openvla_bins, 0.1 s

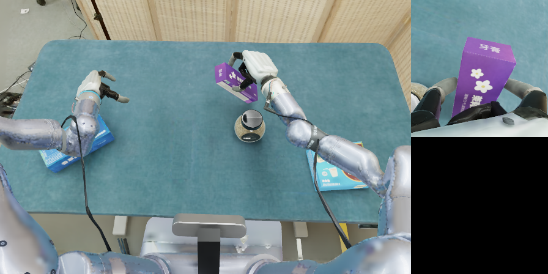R 82 -178 847, -63 24 74, -20 -97 14, 56, tips 4 92 120, -9 140 136, -17 81 89, -32 82 77, -48 76 69. L -273 -147 890, 70 -12 70, -56 -70 44, 88, tips 14 76 133, 27 154 141, 39 79 103, 47 79 80, 66 76 77. Camera 849, -1 -46 -89

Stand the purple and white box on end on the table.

119 129 124 131 114 130 23 128 128 128 128 128 128 128 128 128 128 128 128 128 128 128 128 128 128 128 128 128 236 128 128 128 128 128 128 128 128 128 128 128 128 128 128 128
